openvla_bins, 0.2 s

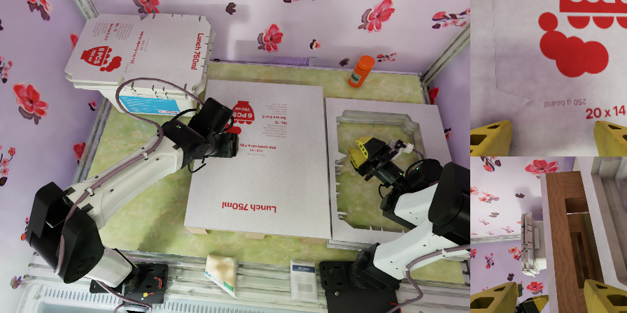R 343 -31 766, -61 -69 39, 3 47 88, 46. L -40 -38 755, 22 -6 97, 97 7 -21, 57. Camera 803, -2 -41 -91

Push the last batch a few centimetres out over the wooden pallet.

128 128 128 128 128 128 125 128 128 128 128 128 128 158
